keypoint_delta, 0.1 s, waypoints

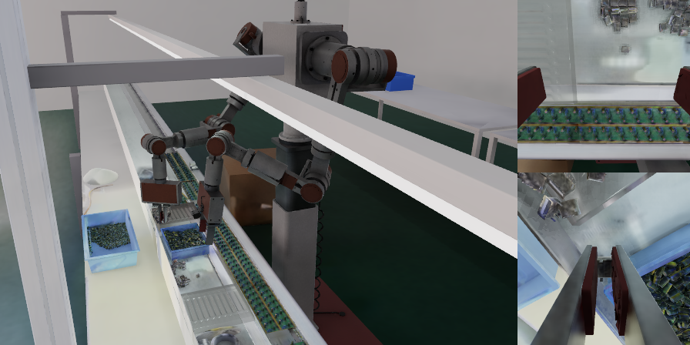R -378 817 1703, 0 100 -1, 98 0 -17, 8. L -170 712 1370, -14 99 -5, -34 -1 94, 84. Base. Camera 886, 0 34 94, 100 0 0

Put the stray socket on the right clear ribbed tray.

R509499517506500498490500501 L501500501498501498497499498 B500500501
